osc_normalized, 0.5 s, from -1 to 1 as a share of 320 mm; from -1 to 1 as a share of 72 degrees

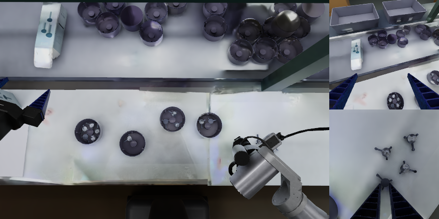R 286 -287 15, 20 -27 -94, -82 -57 -1, 19. L 438 317 341, 77 -23 -59, -27 -96 2, 103. Camera 302 -2 859, 16 0 -99, 0 -100 0

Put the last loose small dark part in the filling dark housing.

[-0.005, 0.062, 0.137, -0.011, 0.003, -0.061, 0.90, 0.000, 0.000, 0.000, 0.000, 0.000, 0.000, -1.00]
